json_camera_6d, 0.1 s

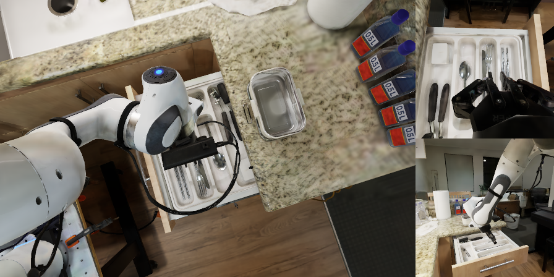R -55 70 806, 12 58 80, -95 29 -7, 21. Camera 772, 1 -13 -99
{"arm": {"position": [-0.055, 0.070, 0.806], "rotation": [0.275, 0.757, -0.592, -0.954, 0.292, -0.070], "gripper": 0.021}}

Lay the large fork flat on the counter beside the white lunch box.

{"arm": {"position": [-0.047, 0.068, 0.804], "rotation": [0.271, 0.754, -0.598, -0.953, 0.298, -0.055], "gripper": 0.022}}
